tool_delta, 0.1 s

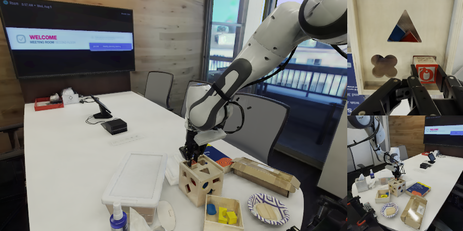R 92 488 723, -1 100 0, -84 -1 -54, 30. Camera 637, 1 35 94, 100 -2 0

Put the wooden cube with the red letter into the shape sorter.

R502500498500500500471
